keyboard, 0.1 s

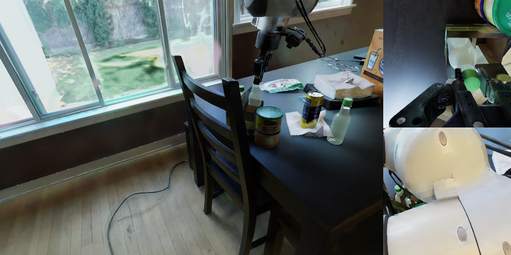R 218 288 745, -14 99 7, -53 -2 -85, 25. Camera 491, -5 54 84, 100 9 0

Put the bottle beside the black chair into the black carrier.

> f4 x25
